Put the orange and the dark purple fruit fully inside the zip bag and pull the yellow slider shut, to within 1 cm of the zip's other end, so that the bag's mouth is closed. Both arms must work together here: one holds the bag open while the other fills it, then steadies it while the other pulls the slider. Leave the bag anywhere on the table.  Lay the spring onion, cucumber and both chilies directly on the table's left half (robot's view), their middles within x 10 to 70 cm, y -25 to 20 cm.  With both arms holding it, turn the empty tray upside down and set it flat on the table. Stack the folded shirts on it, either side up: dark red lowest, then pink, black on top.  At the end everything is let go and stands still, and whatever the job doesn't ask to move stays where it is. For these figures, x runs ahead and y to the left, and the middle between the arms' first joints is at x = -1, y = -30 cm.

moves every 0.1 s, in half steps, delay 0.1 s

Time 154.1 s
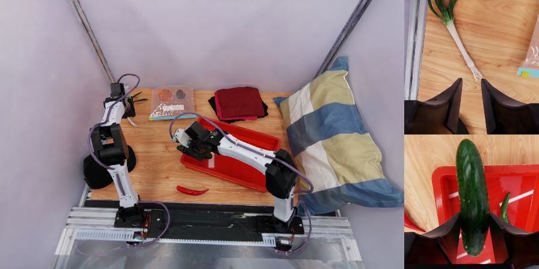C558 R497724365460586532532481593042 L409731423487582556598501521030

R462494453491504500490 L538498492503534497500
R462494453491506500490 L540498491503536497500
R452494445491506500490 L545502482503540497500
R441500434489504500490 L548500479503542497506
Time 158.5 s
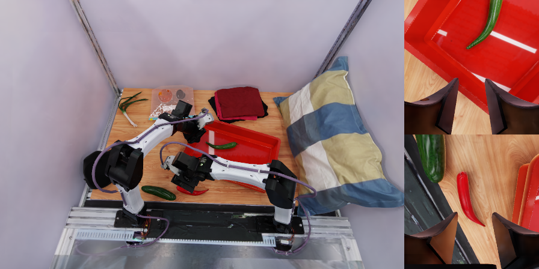C558 R491732332460590515536501593052 L502722386561575525536502407042

R557466514503492507500 L586526502495512498500
R556464517504492509500 L585528500493510499500
R557466514504492509500 L582530499493510499500
R574472513503492507500 L598530499493512499500
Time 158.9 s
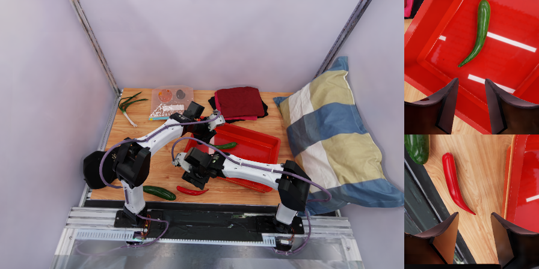C558 R501730335459590515536501593050 L514722384563575522530502405042

R558472512503492507500 L583532496493512499500
R561470515505492507494 L554532498493508499500
R565474513504490505494 L524530505491502500500
R577478510502490504500 L513528510493500499500
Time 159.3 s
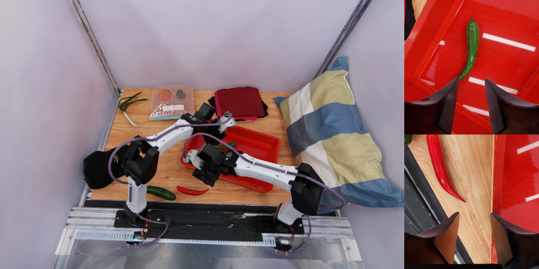C558 R511729337458589516536501593047 L524722382565574518525502403042

R561478510502492504500 L513526510493500499500
R553478505502490504500 L513526510494502501500
R545484498501490502500 L511528510494502501500
R548488494500490500500 L510526509494502501500
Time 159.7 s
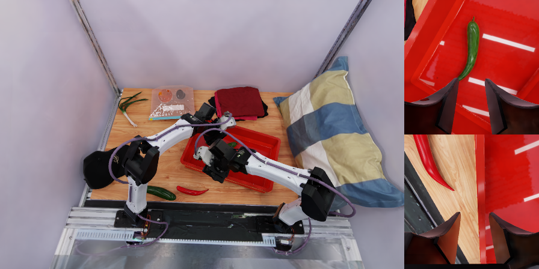C558 R520728341457589517537500593045 L524723383565574518525502403042

R546486495500492500500 L507520501494502501500
R540486496500492500500 L505506498
R532486493498490501500 L505494498
R529488492498490501500 L505492498
